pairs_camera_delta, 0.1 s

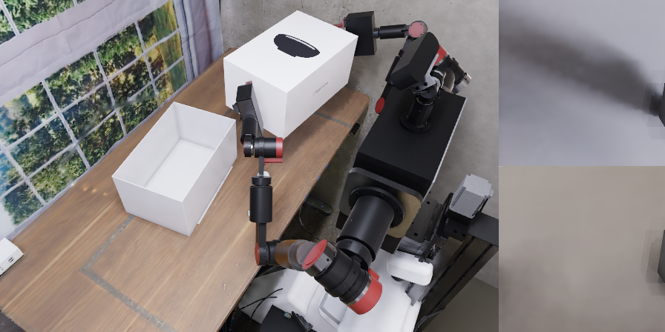R 289 -466 1482, -88 -7 47, 25 77 58, 63. L 7 -226 1286, 4 -61 79, -25 -77 -58, 62. Camera 1190, 0 -65 -76

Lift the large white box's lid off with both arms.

R: position x=+6 y=+2 z=+1 rotation rx=-0.5 ry=+0.0 rz=-0.2 grip=-1 | L: position x=+12 y=-5 z=+5 rotation rx=+0.1 ry=+1.4 rz=+0.8 grip=-1
